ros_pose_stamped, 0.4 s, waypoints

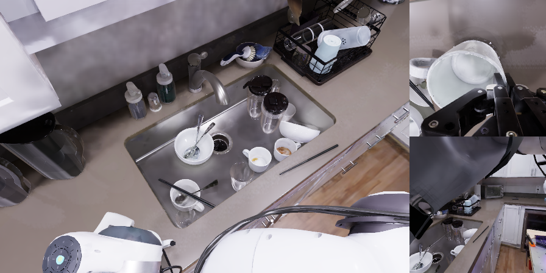R 493 537 59, 10 -15 -98, 11 98 -14, 6. Camera 288 442 841, 44 -30 -85, -56 -83 0
pose: {position: {x: 0.4931, y: 0.5367, z: 0.0586}, orientation: {x: 0.052, y: 0.995, z: -0.074, w: 0.052}}
gripper: {position: 0.0056}

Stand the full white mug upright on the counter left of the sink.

pose: {position: {x: 0.4880, y: 0.5435, z: 0.0595}, orientation: {x: 0.053, y: 0.996, z: -0.065, w: 0.039}}
gripper: {position: 0.0036}
